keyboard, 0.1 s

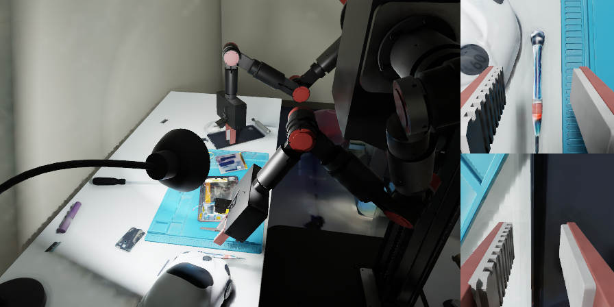R 1 574 1017, -1 100 1, -46 -1 89, 24. L -20 530 509, -50 86 6, 14 1 99, 33. Camera 608, 0 53 85, 100 0 0

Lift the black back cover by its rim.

R> f1 L> x1
